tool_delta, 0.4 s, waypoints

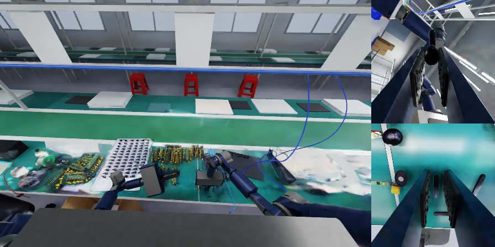R 139 845 334, 0 100 0, 100 0 -2, 15. L -42 615 317, 96 -26 12, -28 -73 63, 14. Base. Camera 857, 0 66 75, 100 -1 0

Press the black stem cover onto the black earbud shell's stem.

R501501500499500500485 L500500500500500500495 B500500499
